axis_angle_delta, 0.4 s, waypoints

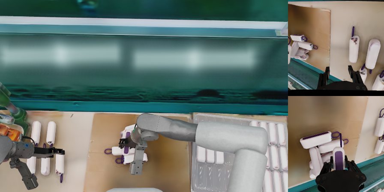R 363 69 119, -1 37 -93, -7 93 37, 28. L 322 353 125, 16 -45 -88, -12 87 -47, 54. Camera 59 -4 1197, 45 0 -89, 2 -100 1

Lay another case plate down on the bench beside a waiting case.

right position: -0.6 1.7 4.4; rotation: 0.96 0.23 0.14 38.3; gripper: 0.0
left position: 3.8 -9.5 5.2; rotation: -1.00 -0.05 -0.08 35.9; gripper: 5.4
